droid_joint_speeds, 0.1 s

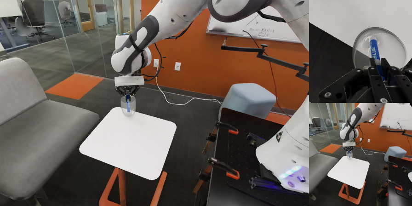R joints -3 54 -8 -86 10 140 37, 693 -123 107, 0 0 -100, 81 59 0, 16. Camera 309 429 593, 29 -74 -61, -91 -41 6

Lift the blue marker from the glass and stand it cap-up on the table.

[0.15, -0.50, -0.18, -0.13, -0.01, -0.43, 0.50, 1.00]
